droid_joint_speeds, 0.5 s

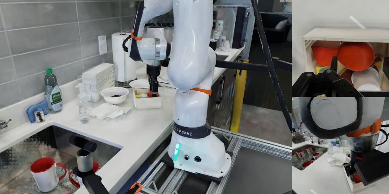R joints 4 6 -45 -153 12 164 -94, 323 -308 65, 8 -8 -99, -65 75 -12, 65. Camera -239 672 526, 48 -78 -39, -85 -52 0

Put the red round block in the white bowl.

[-0.09, 0.10, 0.14, 0.03, 0.23, 0.05, -0.17, 0.26]
